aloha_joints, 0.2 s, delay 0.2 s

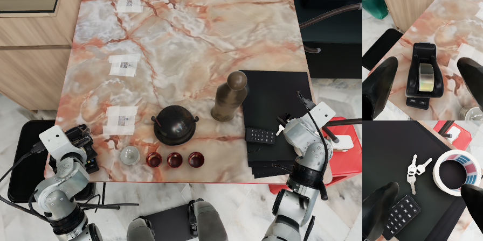R joints -33 -45 -34 18 94 62 -90, 272 -411 441, 21 -47 -86, -90 -43 1, 74. L joints -45 20 14 -3 -72 79 70, 400 211 453, 72 24 -65, 32 -95 1, 75. Camera 144 -33 1080, 35 -9 -93, -25 -97 0
[-0.790, 0.345, 0.253, -0.047, -1.258, 1.374, 1.228, 1.00, -0.570, -0.786, -0.596, 0.315, 1.633, 1.073, -1.564, 0.99]

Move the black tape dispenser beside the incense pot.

[-0.809, 0.338, 0.238, -0.037, -1.265, 1.372, 1.246, 1.00, -0.570, -0.785, -0.596, 0.315, 1.633, 1.074, -1.564, 1.00]
